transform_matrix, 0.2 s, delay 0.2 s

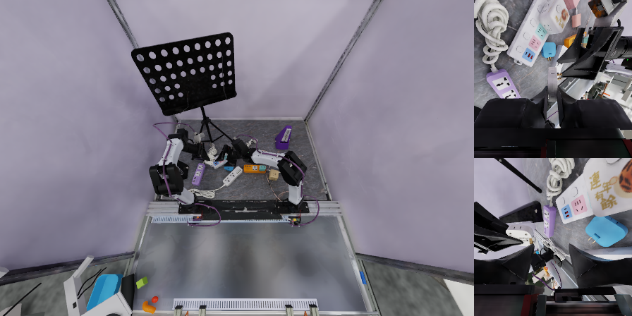R 272 142 122, 21 78 -59, -3 -60 -80, 80. L 272 225 168, 14 -69 -71, -23 -72 65, 16. Camera -151 35 941, 48 0 -88, 0 -100 -1
right matrix: 0.978 -0.032 0.206 0.272 -0.185 -0.595 0.782 0.142 0.098 -0.803 -0.588 0.122; gripper: 0.080
left matrix: 0.963 -0.229 0.143 0.272 -0.070 -0.720 -0.690 0.225 0.261 0.655 -0.710 0.168; gripper: 0.016

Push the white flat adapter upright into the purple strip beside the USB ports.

right matrix: 0.975 -0.006 0.220 0.276 -0.184 -0.577 0.796 0.144 0.122 -0.817 -0.564 0.115; gripper: 0.079
left matrix: 0.965 -0.227 0.134 0.271 -0.069 -0.707 -0.703 0.223 0.254 0.669 -0.698 0.170; gripper: 0.001
